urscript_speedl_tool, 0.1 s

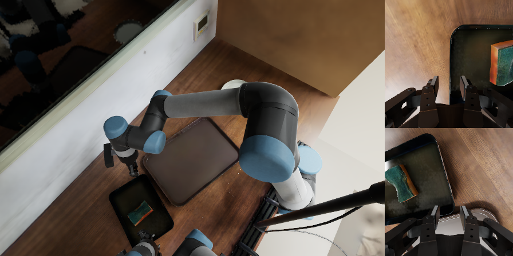R -237 947 281, 3 98 -20, -28 20 94, 34. L -146 989 7, 6 97 24, -54 -17 82, 34. Camera 1065, 0 89 45, 100 0 0

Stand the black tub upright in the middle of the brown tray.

speedl(in_tool([0.251, -0.037, 0.033, -0.04, -0.15, -0.50]), a=5) # right
rq_move(153) # right
speedl(in_tool([0.000, 0.000, 0.000, 0.00, 0.00, 0.00]), a=5) # left
rq_move(153) # left
